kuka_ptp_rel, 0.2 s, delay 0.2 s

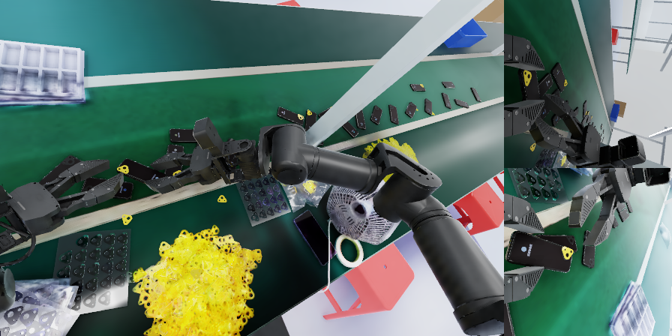R joints -68 -32 83 -86 -80 29 8, 534 97 77, 26 76 -60, 84 -48 -24, 50. L joints -25 35 -11 -74 29 18 -67, 554 183 107, 38 -90 -24, -88 -43 22, 45. Camera 297 162 691, 26 -46 -85, -38 -86 34

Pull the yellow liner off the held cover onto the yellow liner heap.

R: PTP_REL {A1 -0.44, A2 -0.06, A3 0.18, A4 0.44, A5 0.35, A6 0.14, A7 1.95}
R: GRIP(8.2)
L: PTP_REL {A1 -0.02, A2 -0.09, A3 -0.07, A4 -0.09, A5 -0.02, A6 0.07, A7 0.15}
L: GRIP(43.2)
